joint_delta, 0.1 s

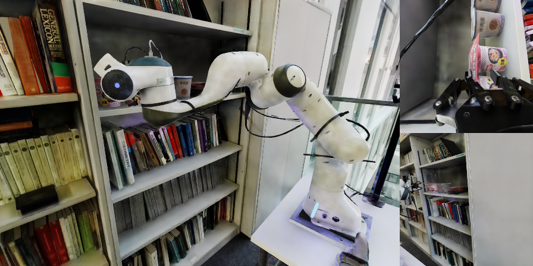R joints 34 43 41 -60 -114 79 5, 631 476 554, 84 -54 -2, -3 -1 -100, 48. Camera -110 861 601, 66 -69 -31, -72 -69 1

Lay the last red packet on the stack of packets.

R482506494512486542508501
